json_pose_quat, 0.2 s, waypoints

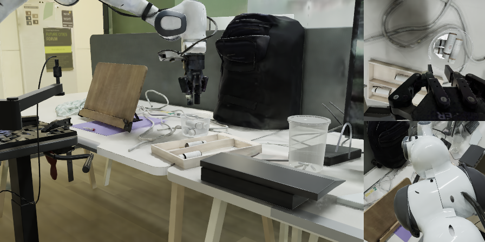R 534 -538 133, -3 -3 -100, 100 3 -3, 34. Camera -435 -1421 337, 70 68 -21, 70 -72 0
{"arm": {"position": [0.534, -0.538, 0.133], "rotation": [0.003, -0.695, -0.719, 0.021], "gripper": 0.034}}

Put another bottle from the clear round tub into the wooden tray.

{"arm": {"position": [0.548, -0.532, 0.126], "rotation": [0.004, -0.735, -0.678, 0.008]}}
